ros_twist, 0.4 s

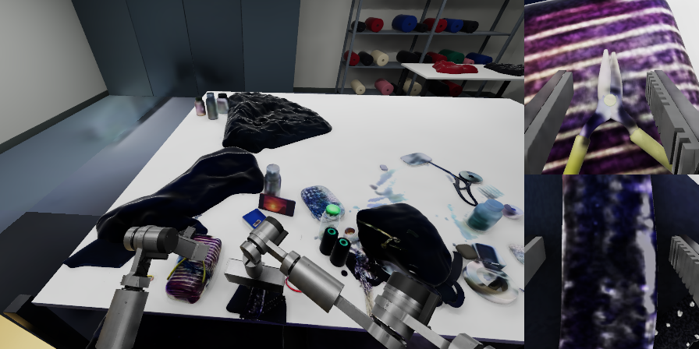R 497 12 23, 21 -5 -98, -21 -98 0, 61. L 606 218 91, 52 -20 -83, -36 -93 0, 35. Base. Camera 140 -1 763, 79 1 -61, 1 -100 0

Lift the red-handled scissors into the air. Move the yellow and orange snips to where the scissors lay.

right_twist: {linear: {x: -0.004, y: -0.013, z: 0.068}, angular: {x: 0.02, y: 0.01, z: -0.10}}
right_gripper: {position: 0.034}
left_twist: {linear: {x: -0.025, y: 0.017, z: 0.056}, angular: {x: 0.01, y: 0.03, z: -0.16}}
left_gripper: {position: 0.040}
cmd_vel: {linear: {x: 0.000, y: 0.000}, angular: {z: 0.000}}
